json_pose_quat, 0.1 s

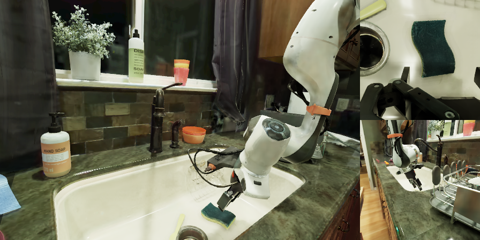R 484 132 -116, 41 -12 -90, 12 -98 18, 88. Camera 129 602 280, 82 -55 -19, -54 -84 7
{"arm": {"position": [0.484, 0.132, -0.116], "rotation": [0.076, 0.972, 0.078, 0.206], "gripper": 0.088}}

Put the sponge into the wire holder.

{"arm": {"position": [0.501, 0.114, -0.158], "rotation": [-0.001, 0.971, 0.129, 0.203]}}
